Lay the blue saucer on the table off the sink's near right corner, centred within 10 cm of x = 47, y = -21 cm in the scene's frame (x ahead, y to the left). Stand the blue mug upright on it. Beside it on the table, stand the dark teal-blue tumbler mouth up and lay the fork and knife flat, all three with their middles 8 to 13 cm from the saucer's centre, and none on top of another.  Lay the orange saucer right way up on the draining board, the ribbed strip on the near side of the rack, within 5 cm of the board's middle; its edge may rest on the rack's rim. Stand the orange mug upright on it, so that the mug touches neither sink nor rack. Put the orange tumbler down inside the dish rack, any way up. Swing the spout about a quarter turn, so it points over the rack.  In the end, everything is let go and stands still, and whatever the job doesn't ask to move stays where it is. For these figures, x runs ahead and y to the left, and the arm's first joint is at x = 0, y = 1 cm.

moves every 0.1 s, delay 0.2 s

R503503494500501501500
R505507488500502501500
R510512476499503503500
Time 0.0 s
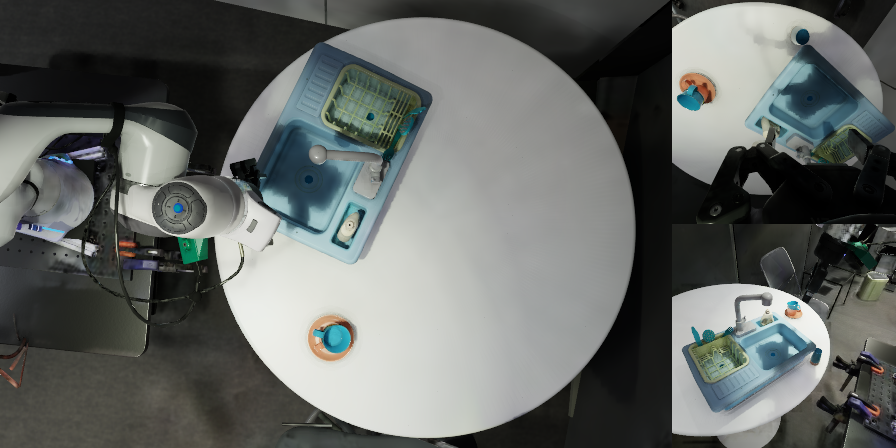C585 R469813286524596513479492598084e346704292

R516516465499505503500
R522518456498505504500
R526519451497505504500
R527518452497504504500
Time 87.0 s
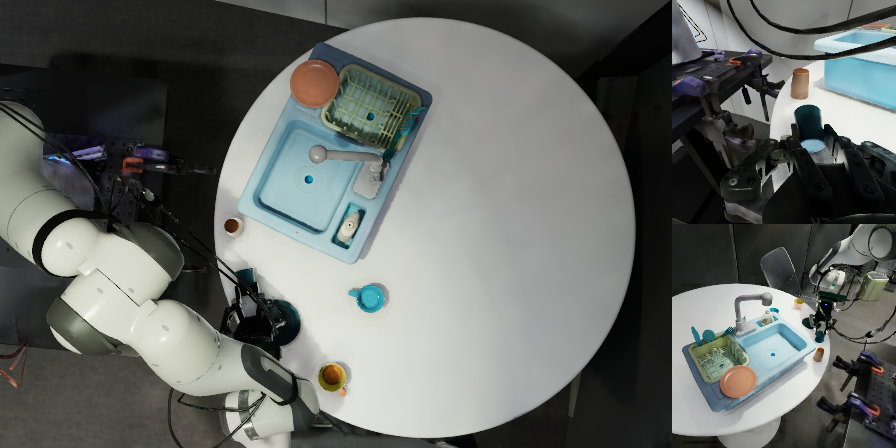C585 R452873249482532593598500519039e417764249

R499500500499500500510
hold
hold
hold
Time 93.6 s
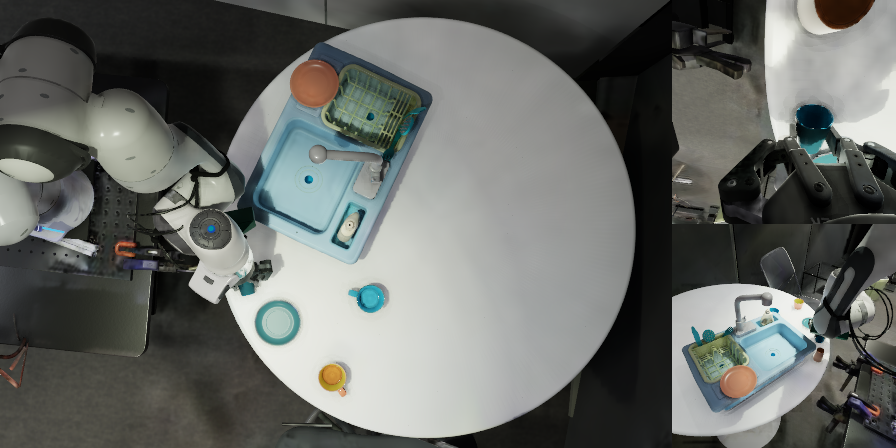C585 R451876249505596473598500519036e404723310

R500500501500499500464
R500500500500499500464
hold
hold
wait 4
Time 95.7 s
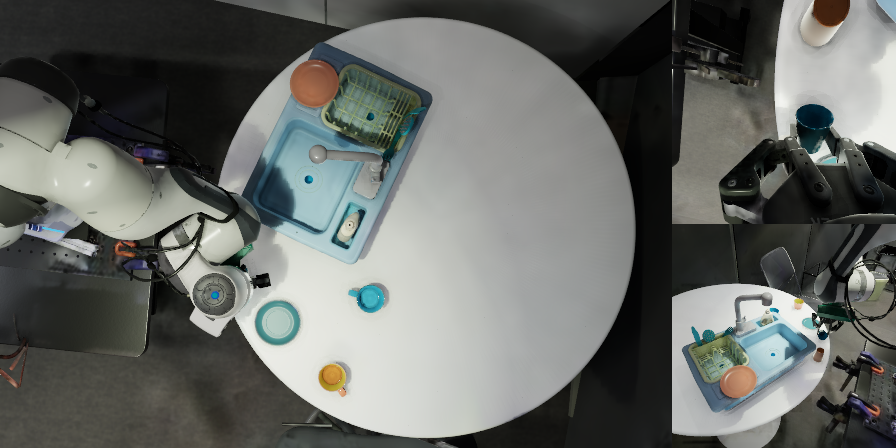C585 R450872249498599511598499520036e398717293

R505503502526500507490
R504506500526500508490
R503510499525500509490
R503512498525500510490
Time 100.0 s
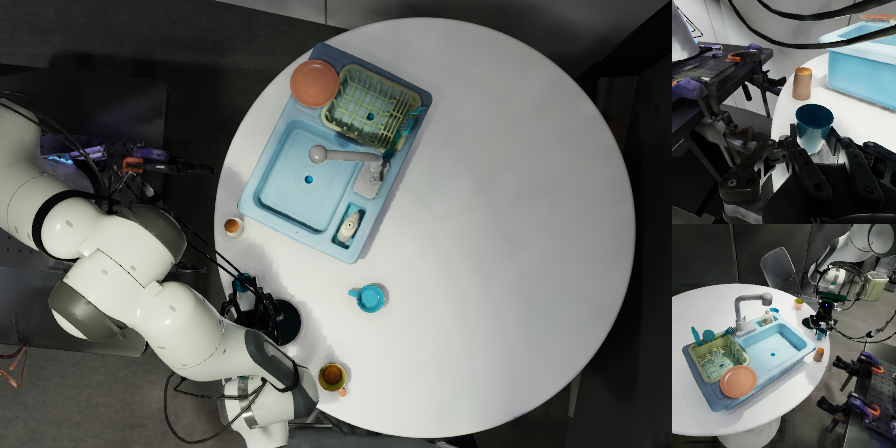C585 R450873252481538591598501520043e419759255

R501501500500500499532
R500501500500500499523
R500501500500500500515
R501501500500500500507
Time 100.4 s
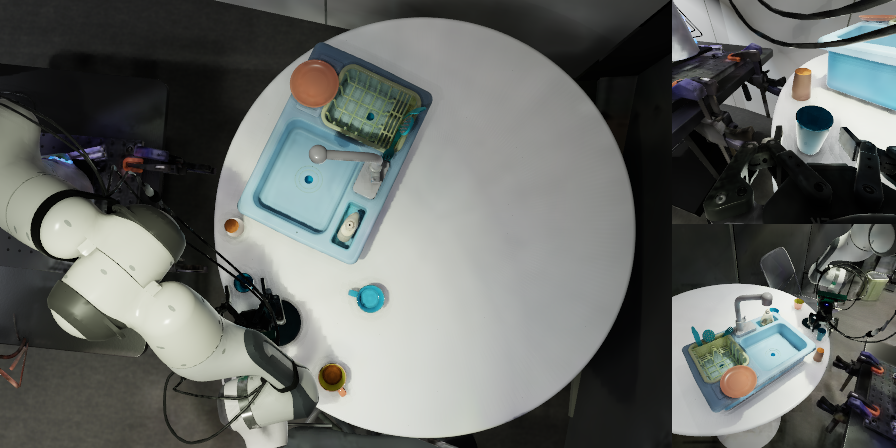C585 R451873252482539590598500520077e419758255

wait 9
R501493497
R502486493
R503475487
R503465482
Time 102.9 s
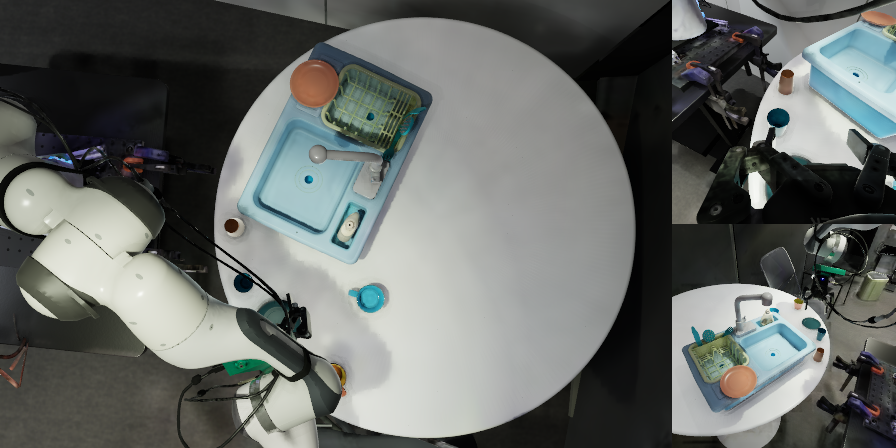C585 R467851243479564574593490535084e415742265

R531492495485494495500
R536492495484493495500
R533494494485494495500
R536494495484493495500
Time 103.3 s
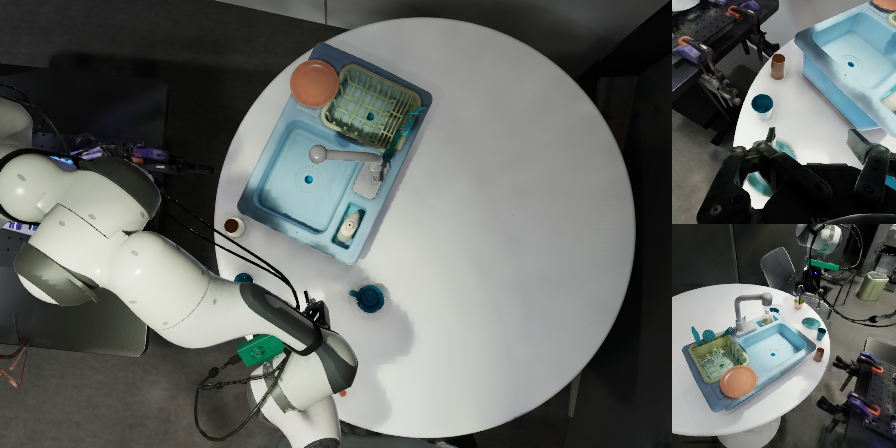C585 R477849242480575562589488544084e415739270

R539495495483493494500
R534496495485494496500
R536498496484494495500
R539500496483494494500
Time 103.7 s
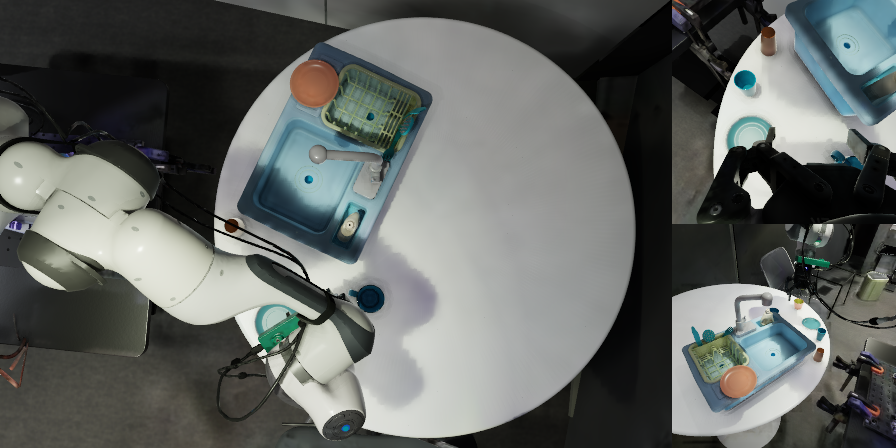C585 R489848242482586548584488552084e416737275

R533500495485495495500
R535502497484494495500
R537505496483493494500
R531506495486494496500
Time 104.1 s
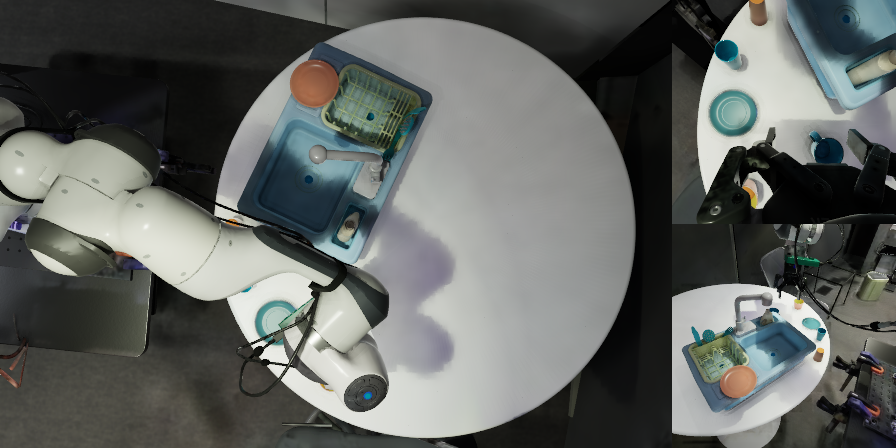C585 R500848242487593534579489560084e418737281

R528510495486494496500
R525514493486495496500
R523517491486495496500
R516516493489497498500
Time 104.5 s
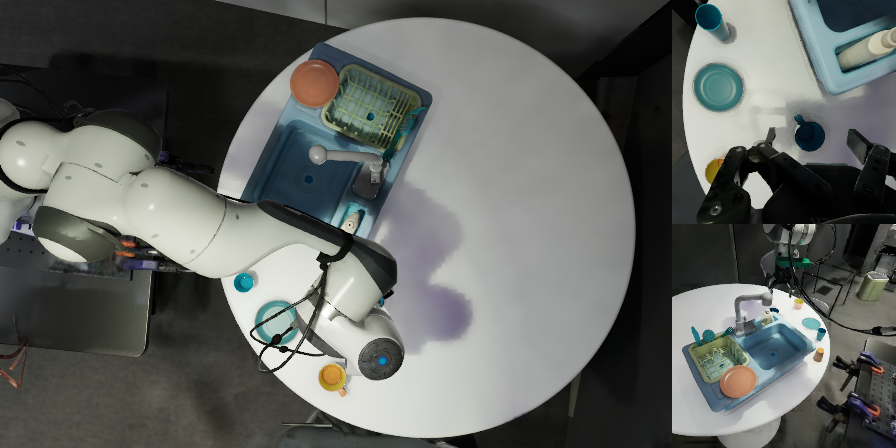C585 R510849243493598521574491567084e419738285

R510517493490497499500
R506517493491498499500
R504516493491498499500
R502515494492498499500
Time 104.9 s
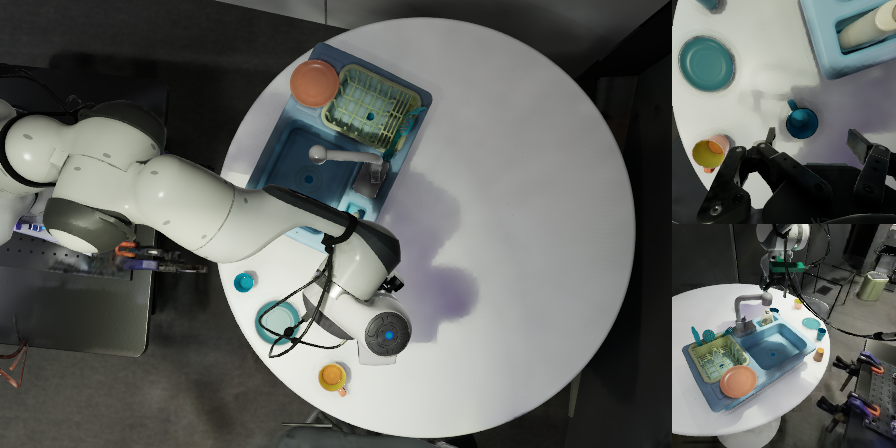C585 R516852243497599511571494571084e420739288

R500513494493498500500
R498513494493498500500
R497514494493498500500
R497514494494498500500
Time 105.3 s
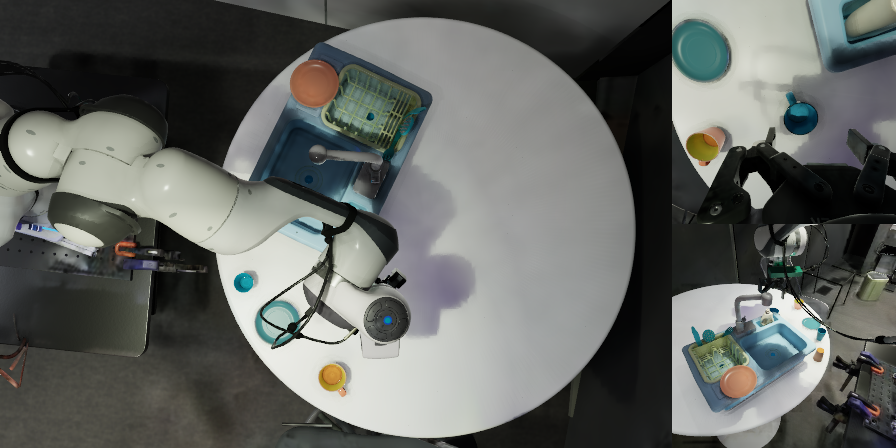C585 R517855243499600506569496572084e421740290

R496511495495499500500
R496509494496499501500
R495506494497499502500
R495505494498499502500
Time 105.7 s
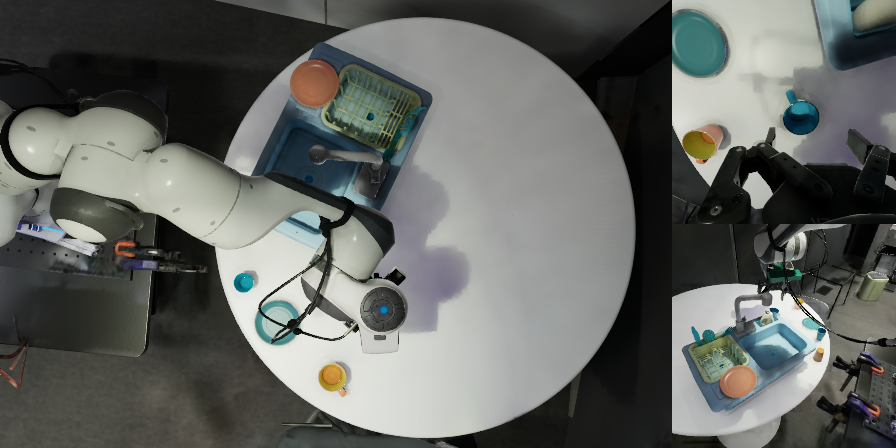C585 R518857243501600502568497573084e421740291

R496505494
R496505494
R496505496
R497504498
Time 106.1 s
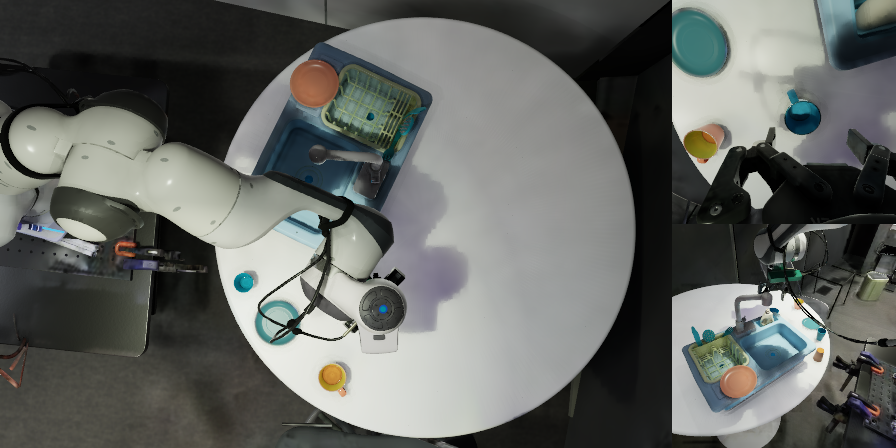C585 R517857242501600501568498573084e421740292

R499502499
hold
hold
hold
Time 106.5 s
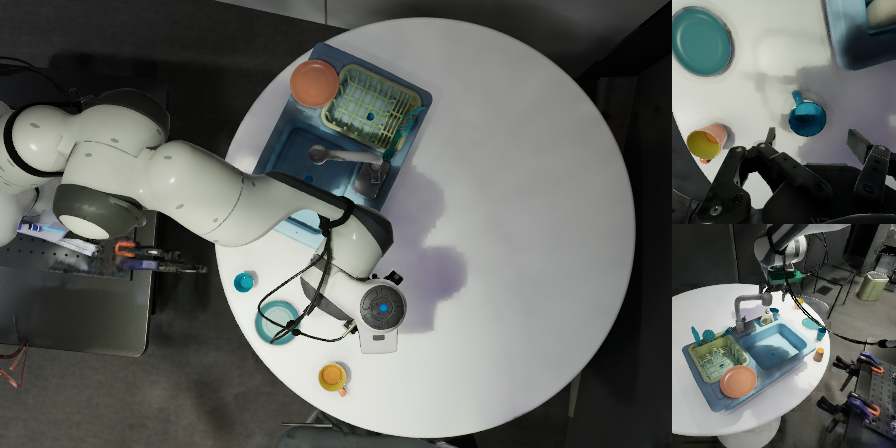C585 R516859241500600500568500574084e422741292

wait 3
R501502501500497500500
R501506502500494500500
R501511502500489500500
R501517503500486500500
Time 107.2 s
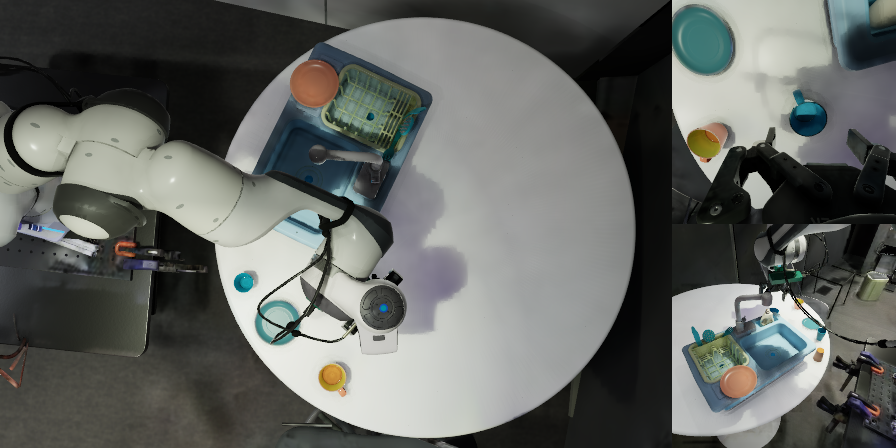C585 R516859241500600500566500575084e422741292

R502521503500485500500
R504523502500485499500
R505524501500489498500
R505523499501493498500
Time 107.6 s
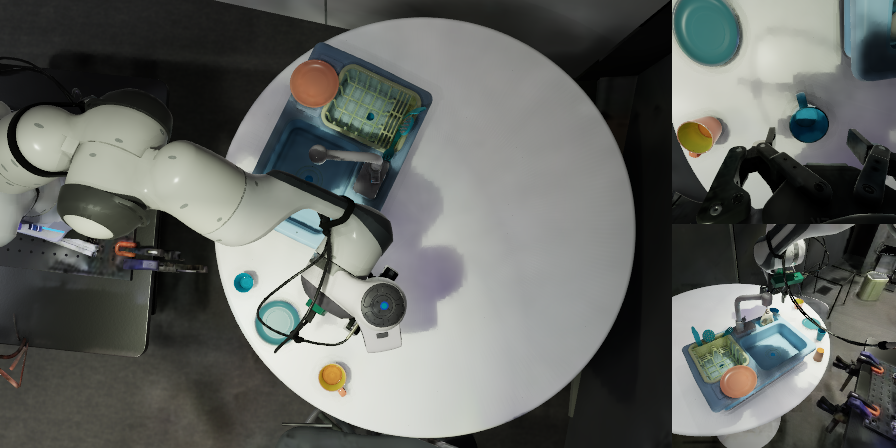C585 R516863242498600500554501584084e423743292

R505521499501496498500
R506517499501497498500
R507512499501498497500
R508511500501499497500
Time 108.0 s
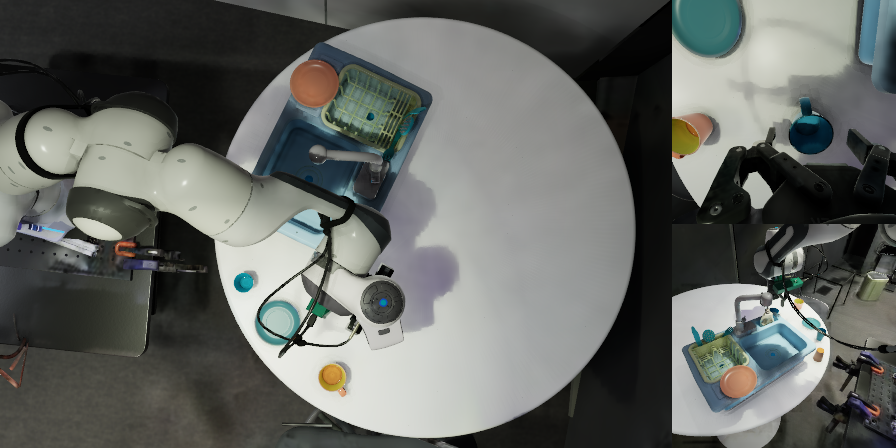C585 R515869242497600499548502587084e425745292

R508511500501500497500
R508512500501500497500
R508513500502501497500
R508511500502501497500
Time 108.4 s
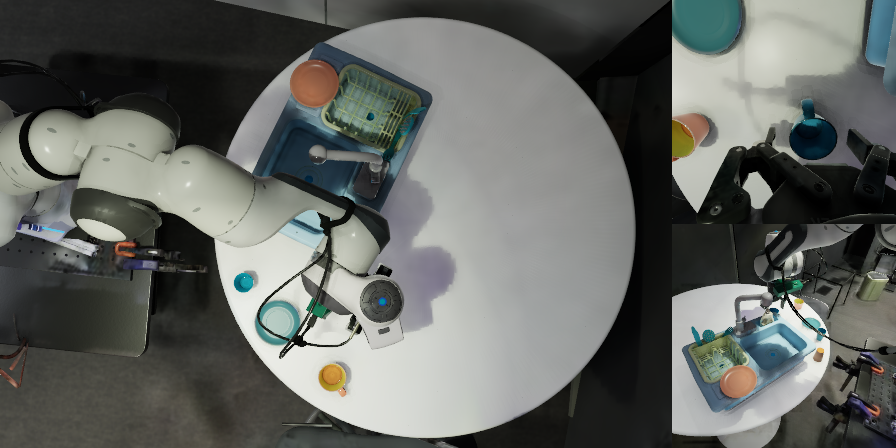C585 R515871242497600499547503588084e425747292

R508508500502501497500
R509505500502501497500
R509504501502501497500
R509503501502501497500
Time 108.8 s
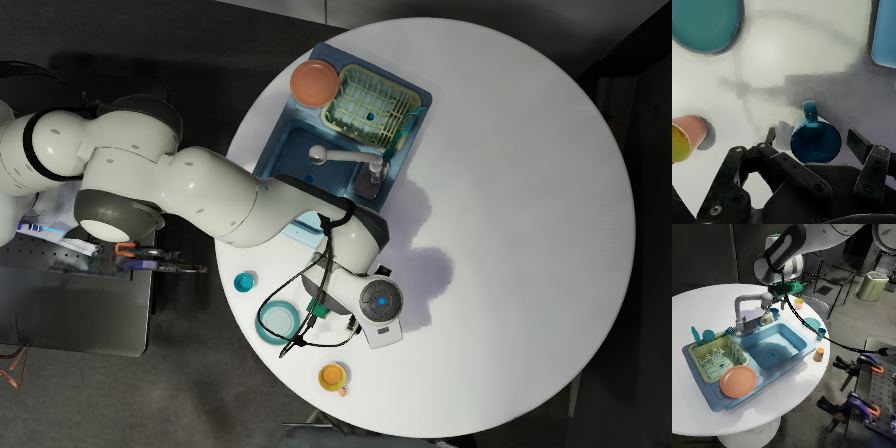C585 R515873241497600498547503588084e426748292

R508504502502501497500
R507503501502501498500
R504503501
R503501500
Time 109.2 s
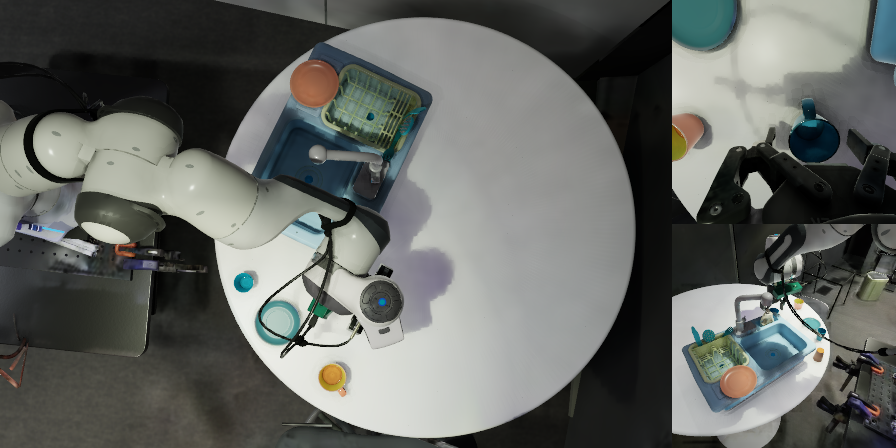C585 R516873242499600499548501588084e426748291

hold
hold
hold
hold
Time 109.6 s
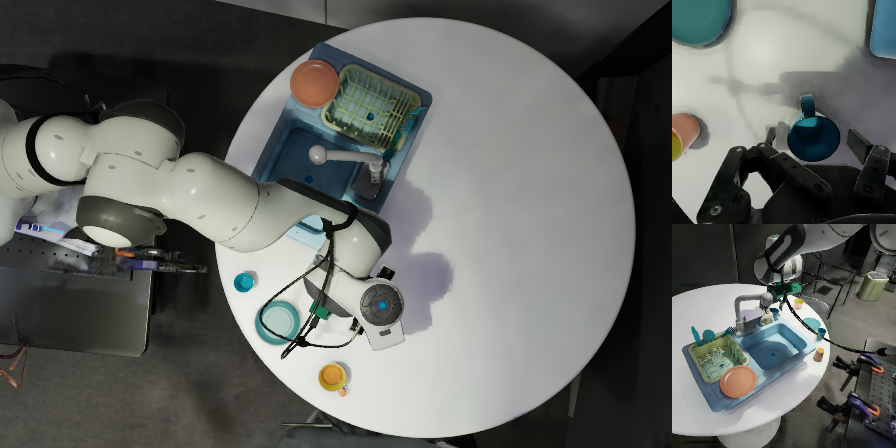C585 R517874241499600500548500588084e426749290

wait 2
R499500501500500500460
R499500501500500500460
R499500501500500500460
R499500501500500500460
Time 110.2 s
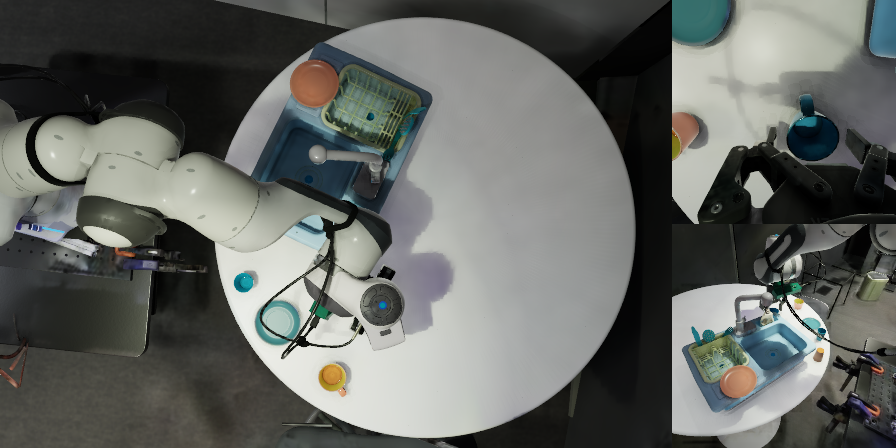C585 R517874242500600500548500588072e426749290

R499500501500500500460
R498500501500500500460
R498500501500500500460
R498500501500500500460
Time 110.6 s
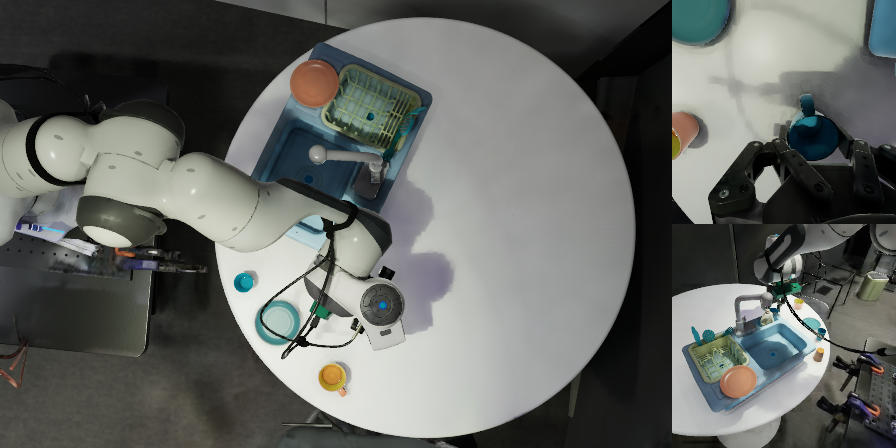C585 R517874242500600500548500588059e426749290

hold
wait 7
R498492500
R498484500
R497473500
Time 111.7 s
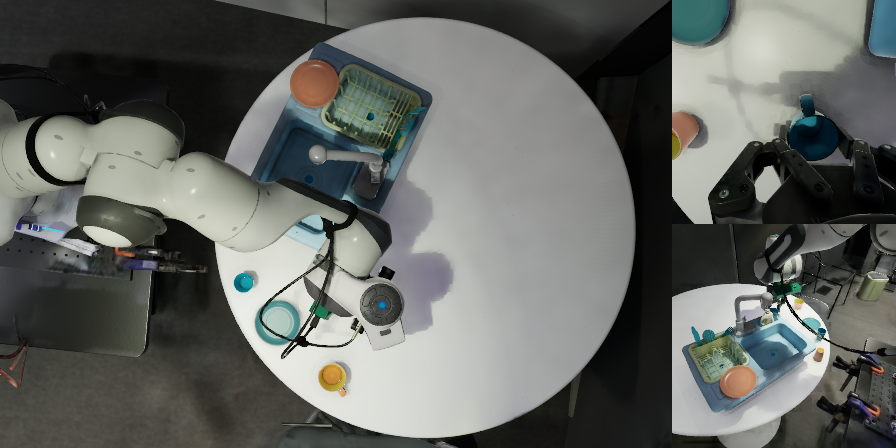C585 R517874242500600500548500588059e426748290

R496463499
R486458496500498501490
R475457494
R461462490500497502490
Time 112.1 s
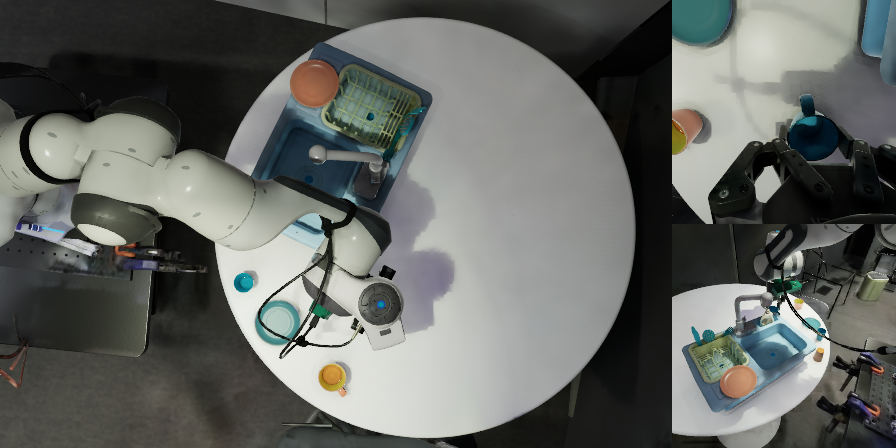C585 R517868242502600500548499588059e424744291

R452468488500497503490
R450473489499497503490
R449479489499497502490
R449482488498497501490
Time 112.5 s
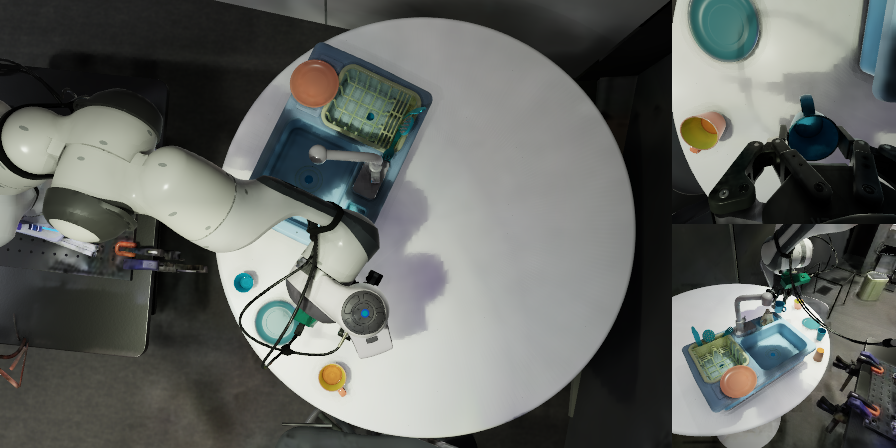C585 R507860239500600501546499589059e418736291

R448485488498497500490
R460486490498497500490
R460488490499497500490
R459490489499497500490
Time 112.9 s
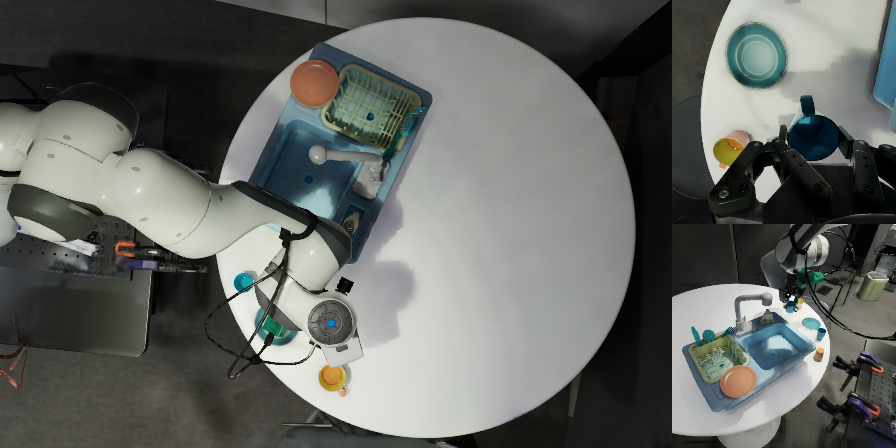C585 R493858236500600501544499590059e412728291

R455492487498497500490
R464492488498497500490
R464495488498497500490
R464498488499497500490
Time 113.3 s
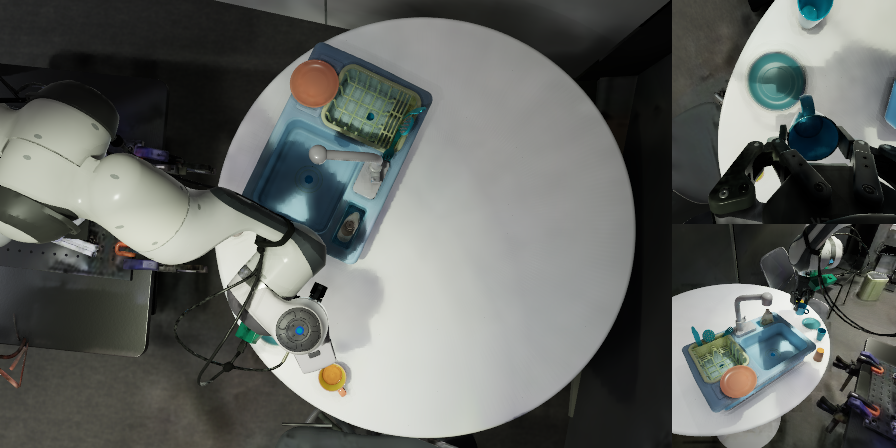C585 R481859233500600501543499590059e406724290

R468500488499497500490
R471506487499497500490
R478509488
R486507489
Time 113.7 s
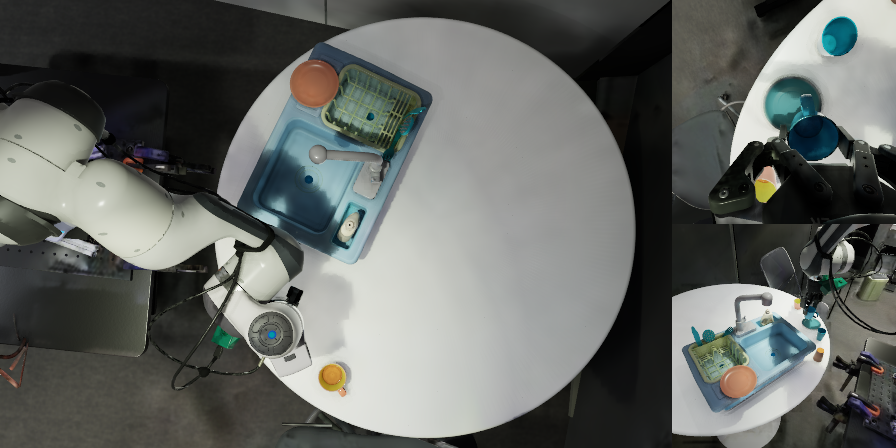C585 R471862231499600501540500592059e403721289

R495508492
R502509493
R506511493
R507512492
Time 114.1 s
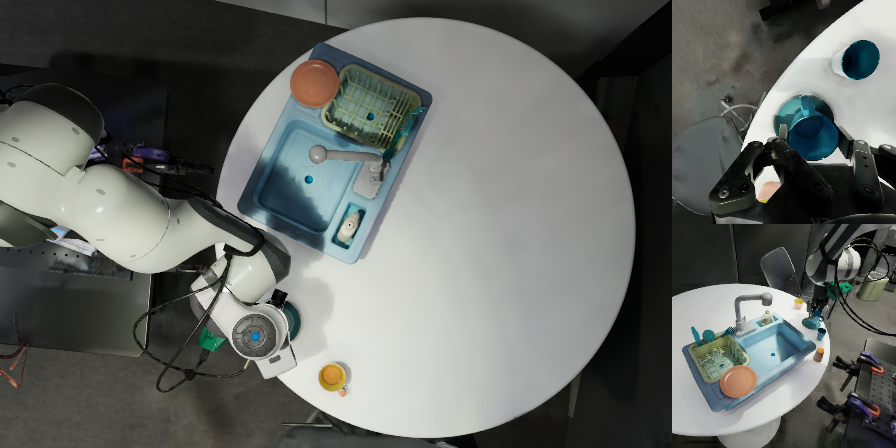C585 R465866231498600501539500592059e403721288

R508512491499499499490
R508511491
R509510491
R510509491
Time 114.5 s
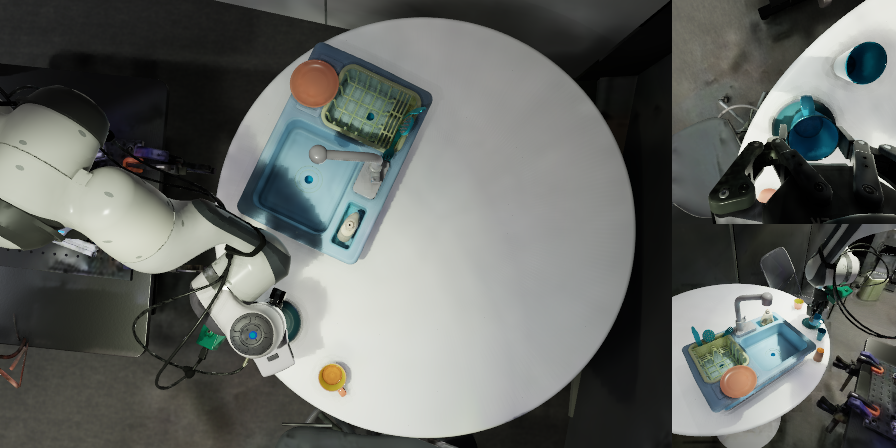C585 R464869231498600501539500592059e405722288

R510508490
R511505490
R511502490
R512500490
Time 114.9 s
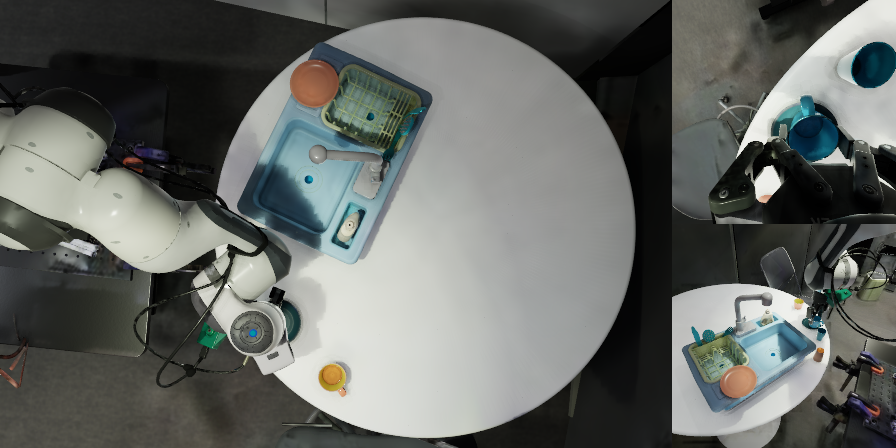C585 R464872231498600501538500592059e406724288

R512499490
R512499490
R512499490
R511499491
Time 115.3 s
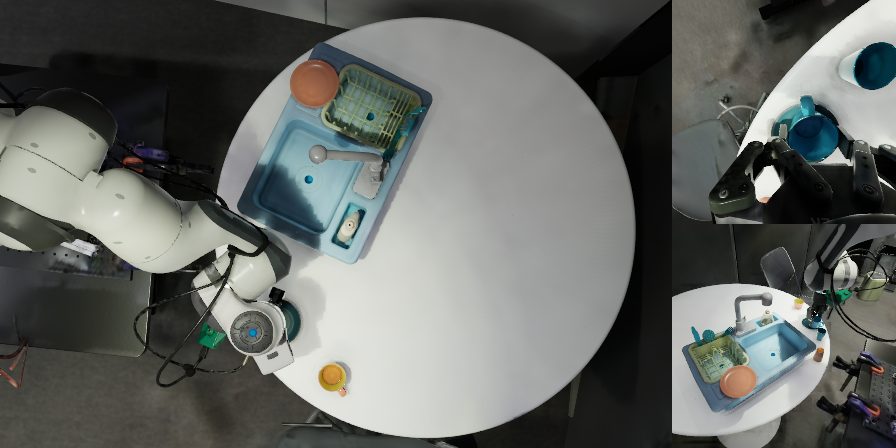C585 R464872231498600500538500592059e407724287

R508500494
R505501497
R502502500
hold
